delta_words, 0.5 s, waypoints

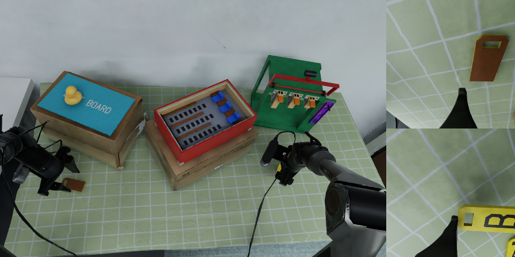R 383 802 338, 17 96 21, 46 -26 85, 70. L -302 796 270, 34 94 -9, 19 2 98, 55. Camera 849, 8 86 51, 100 -9 0

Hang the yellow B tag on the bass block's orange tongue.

R right 2 up 13 away 11 tipaway 13 cw 19 tipleft 7 close 7 L right 0 tipaway 0 open 1
